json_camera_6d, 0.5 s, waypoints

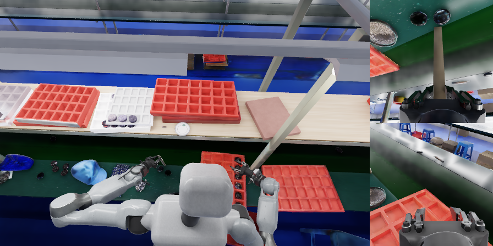R 345 293 1360, -52 -25 82, 73 -63 28, 53. L -183 245 1343, 40 -20 89, -86 -42 29, 25. Camera 1470, 1 -57 -82
{"right": {"position": [0.345, 0.293, 1.360], "rotation": [-0.446, -0.736, -0.509, 0.726, -0.630, 0.276], "gripper": 0.053}, "left": {"position": [-0.183, 0.245, 1.343], "rotation": [-0.317, 0.885, 0.342, -0.858, -0.421, 0.293], "gripper": 0.025}}

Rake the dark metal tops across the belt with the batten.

{"right": {"position": [0.346, 0.293, 1.360], "rotation": [-0.447, -0.736, -0.508, 0.725, -0.631, 0.276], "gripper": 0.053}, "left": {"position": [-0.181, 0.238, 1.351], "rotation": [-0.300, 0.875, 0.379, -0.862, -0.419, 0.286], "gripper": 0.000}}
